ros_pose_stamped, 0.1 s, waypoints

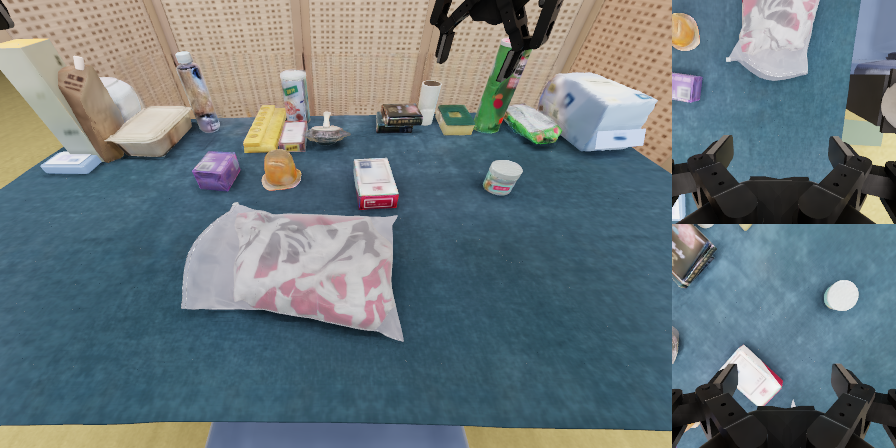R 541 -210 218, 10 0 -99, -71 -70 -8, 85. L 333 253 304, 0 -2 -100, -100 -3 0, 85. Camera 113 -12 337, 70 0 -71, -1 -100 -2
right_pose: {position: {x: 0.5409, y: -0.2101, z: 0.2175}, orientation: {x: -0.921, y: 0.386, z: -0.048, w: 0.021}}
right_gripper: {position: 0.0849}
left_pose: {position: {x: 0.3328, y: 0.2529, z: 0.3044}, orientation: {x: 0.718, y: -0.696, z: 0.006, w: 0.006}}
left_gripper: {position: 0.0849}

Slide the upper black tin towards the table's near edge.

right_pose: {position: {x: 0.6411, y: -0.1915, z: 0.1775}, orientation: {x: -0.971, y: 0.227, z: -0.078, w: 0.015}}
